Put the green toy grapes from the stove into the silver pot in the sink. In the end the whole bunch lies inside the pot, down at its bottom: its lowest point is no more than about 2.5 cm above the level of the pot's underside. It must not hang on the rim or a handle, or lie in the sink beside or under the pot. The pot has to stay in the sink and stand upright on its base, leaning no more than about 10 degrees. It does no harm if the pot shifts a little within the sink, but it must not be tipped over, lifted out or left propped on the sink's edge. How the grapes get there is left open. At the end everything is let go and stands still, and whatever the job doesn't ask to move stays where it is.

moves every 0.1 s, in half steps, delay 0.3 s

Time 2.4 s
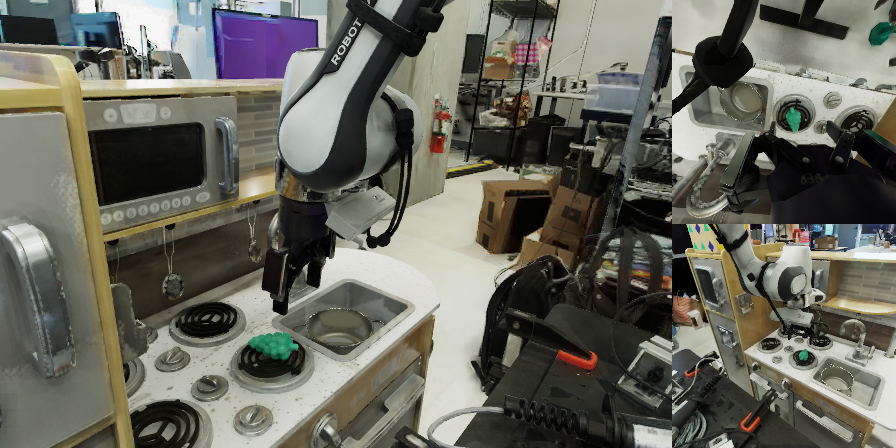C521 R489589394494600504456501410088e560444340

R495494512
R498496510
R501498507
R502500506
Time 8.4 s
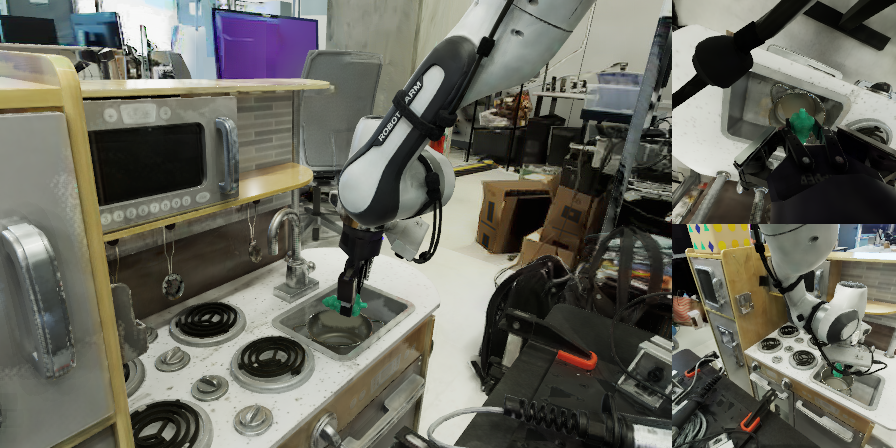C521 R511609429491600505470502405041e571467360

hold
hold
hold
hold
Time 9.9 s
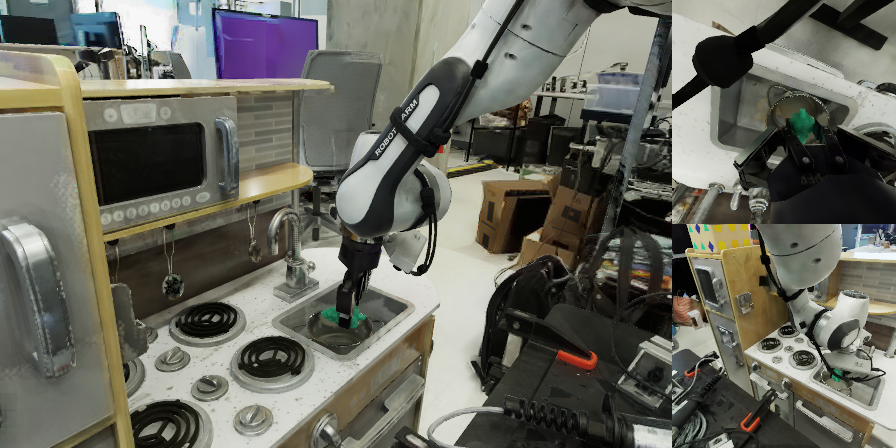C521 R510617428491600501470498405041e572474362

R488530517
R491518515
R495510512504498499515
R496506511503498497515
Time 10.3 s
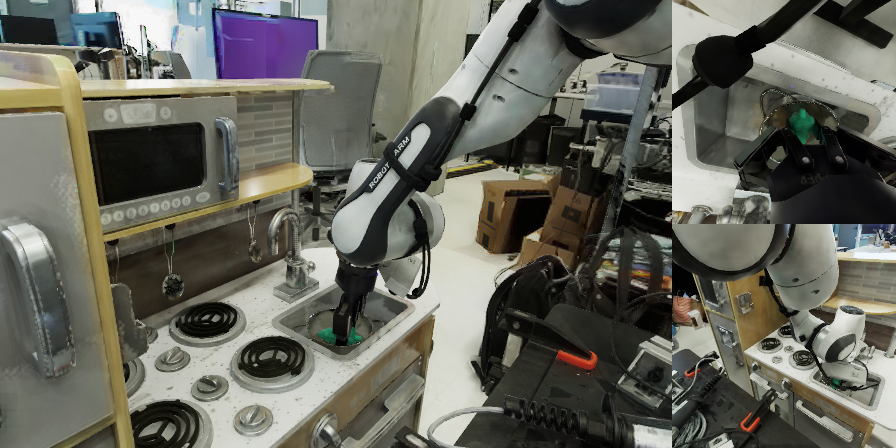C521 R509627428490600501469498405041e571484362

R498504507503498497515
R499504506503500497509
R500504503
R500504503
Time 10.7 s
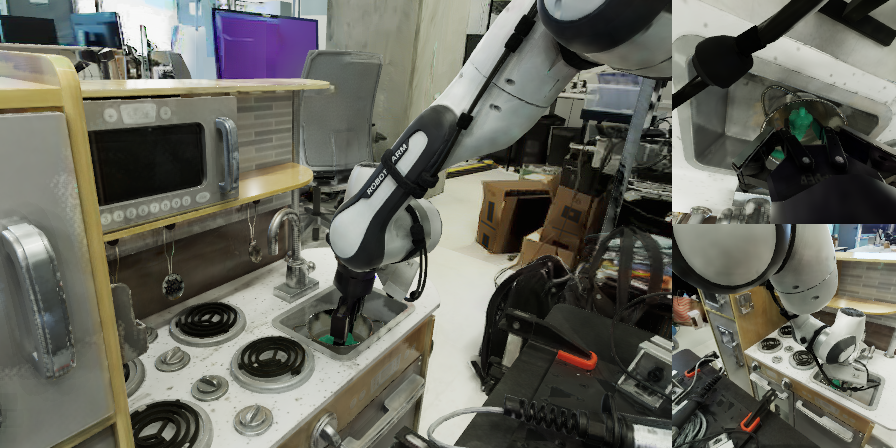C521 R508629429490599501470498405051e570487362

R501504502
hold
hold
hold
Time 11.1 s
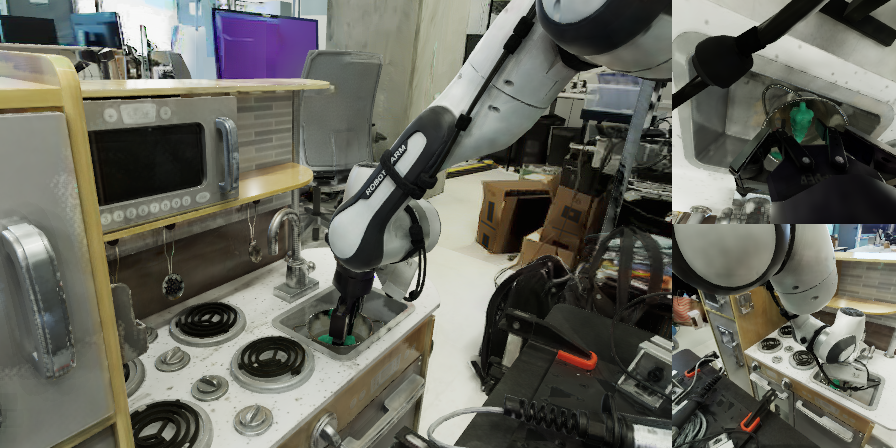C521 R508629430490599502470499405056e570487362

hold
hold
hold
hold
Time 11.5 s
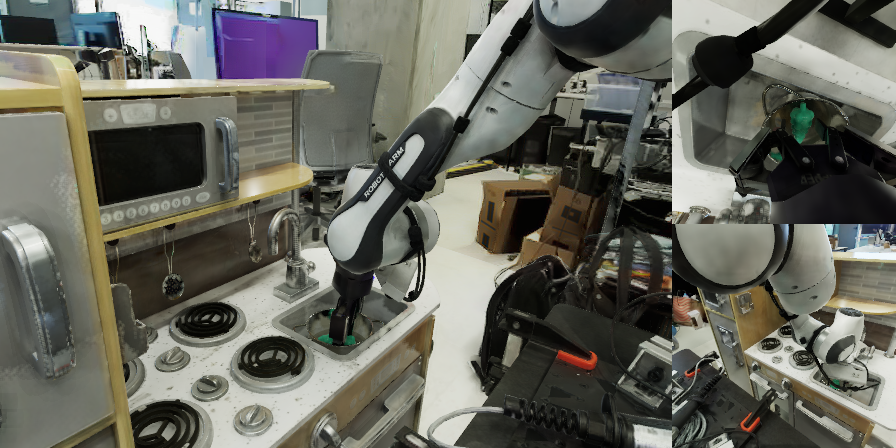C521 R508629430491600502471500404056e569487361

hold
R500484500
R502468499
R506434498
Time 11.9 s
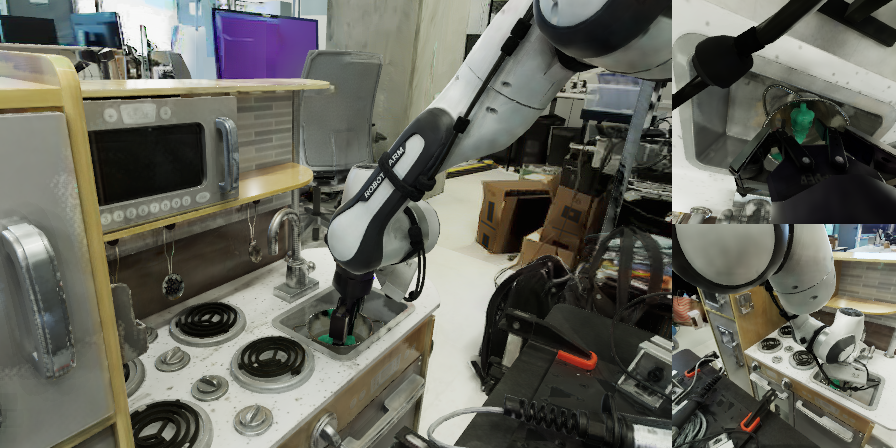C521 R508629430491600503470500405056e569487361

R511402494
R518366488499498498516
R528342480497498500516
R534350472496498498529
R538366464493500498520
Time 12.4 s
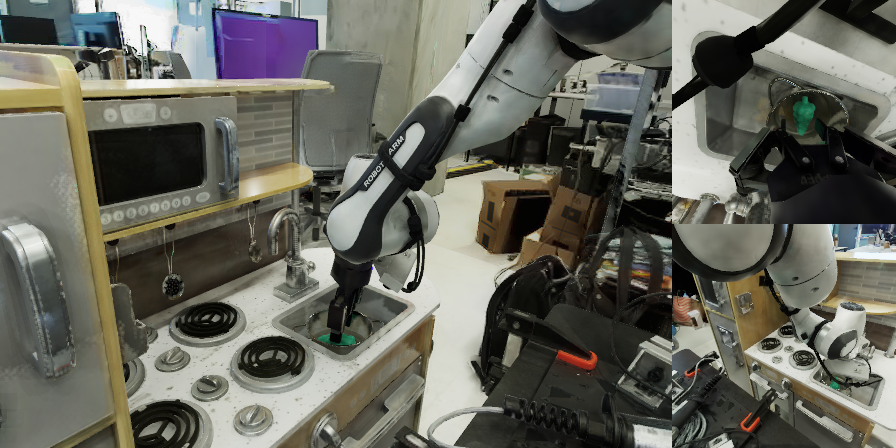C521 R507623432490599504469501405057e569482361

R534410456492500496515
R527448454490498498510
R523476458490498498500
R516488463492498499500
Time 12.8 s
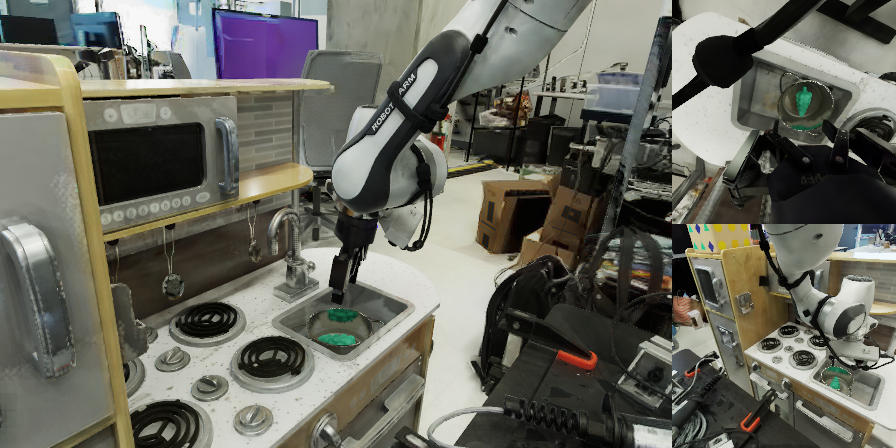C521 R508604435490599507469503405083e571467360

R514490470494498499500
R513486474494498499500
R510484481
R508486488
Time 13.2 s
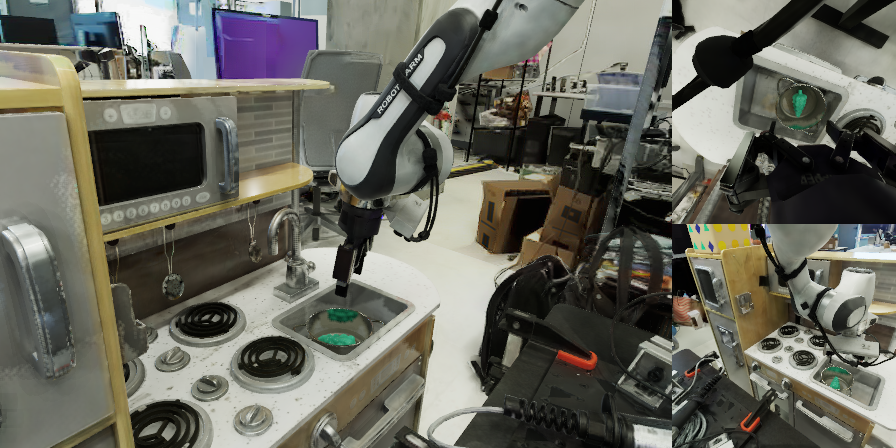C521 R510601432491599505469502405088e573462359

R505490493
R503496497
hold
R498504501
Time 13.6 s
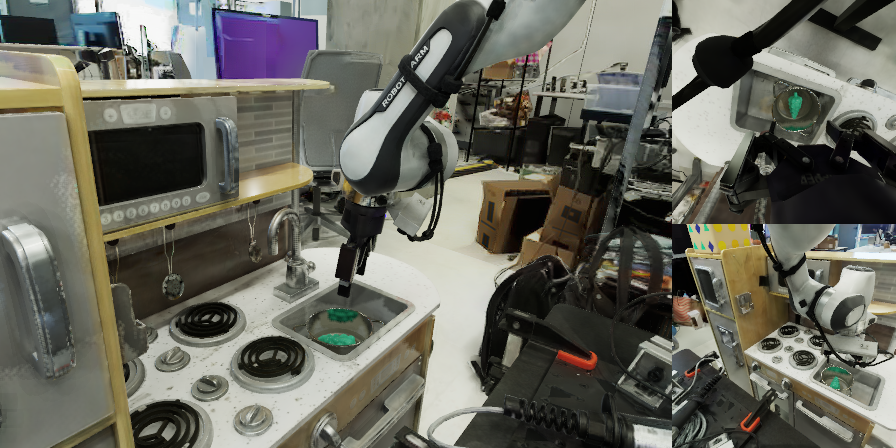C521 R511600429491600503469500405088e574460359

R500506503
R498504504
R498504504
R498504504
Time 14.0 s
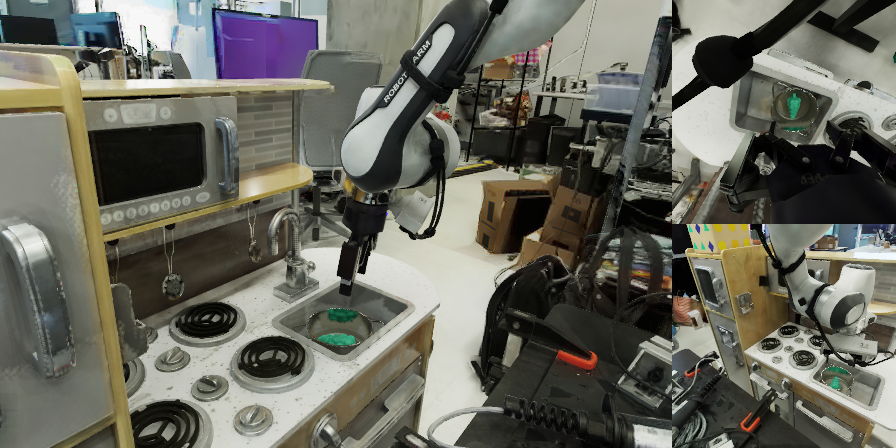C521 R511599429491600503470500405088e574459359

R498504504
R498504504
R498504504
R498504504
R498504504
R498504504
R498504504
R498504504
R497502505
R497502505
R498500504
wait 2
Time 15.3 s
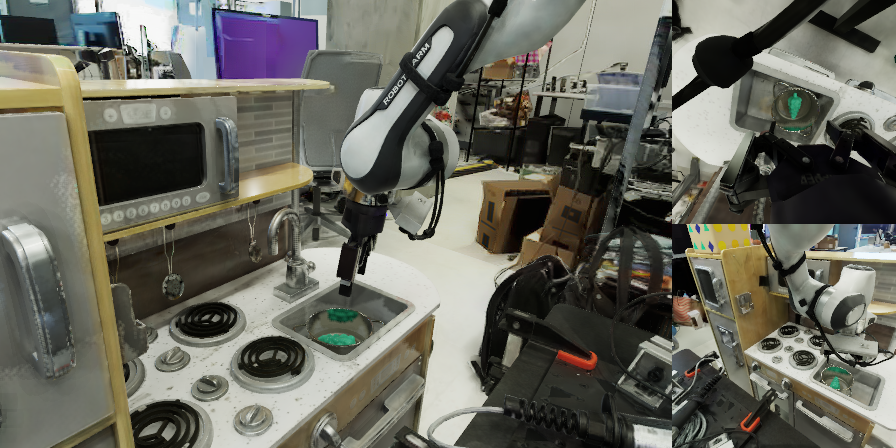C521 R511599429491600503470500404088e574459359

done
